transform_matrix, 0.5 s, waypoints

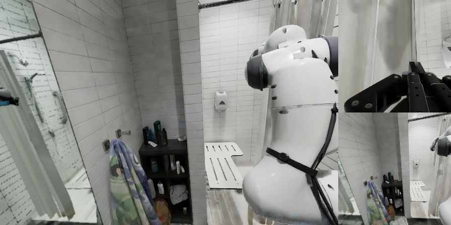R 613 -569 659, 56 -56 -62, 71 70 0, 1. Camera -165 320 757, 95 -19 -26, -23 -97 -11
matrix: -0.434 0.709 0.555 0.613 0.441 0.705 -0.556 -0.569 -0.785 0.003 -0.619 0.659; gripper: 0.001

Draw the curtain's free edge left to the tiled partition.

matrix: -0.442 0.698 0.563 0.631 0.434 0.716 -0.547 -0.502 -0.785 0.002 -0.619 0.661; gripper: 0.000
